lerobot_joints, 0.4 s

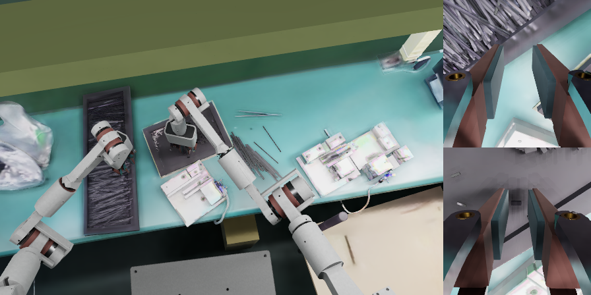R joints 155 -108 -118 -39 18 104 51, 551 -3 26, 1 -1 -100, -33 -94 0, 15. L joints -126 -87 141 -95 -32 115 -114, 506 175 66, -1 0 -100, 82 -57 -1, 22. Camera 136 -65 1342, 30 -4 -95, -11 -99 1
{"right_j1.pos": 155.0, "right_j2.pos": -107.7, "right_j3.pos": -117.6, "right_j4.pos": -39.5, "right_j5.pos": 18.1, "right_j6.pos": 103.6, "right_j7.pos": 51.3, "right_grip.pos": 19, "left_j1.pos": -126.0, "left_j2.pos": -87.4, "left_j3.pos": 140.6, "left_j4.pos": -95.0, "left_j5.pos": -32.2, "left_j6.pos": 114.9, "left_j7.pos": -113.5, "left_grip.pos": 28}

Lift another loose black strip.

{"right_j1.pos": 153.1, "right_j2.pos": -99.7, "right_j3.pos": -117.9, "right_j4.pos": -50.7, "right_j5.pos": 21.9, "right_j6.pos": 110.6, "right_j7.pos": 37.9, "right_grip.pos": 21, "left_j1.pos": -127.9, "left_j2.pos": -93.9, "left_j3.pos": 141.8, "left_j4.pos": -86.1, "left_j5.pos": -29.5, "left_j6.pos": 112.0, "left_j7.pos": -118.0, "left_grip.pos": 31}
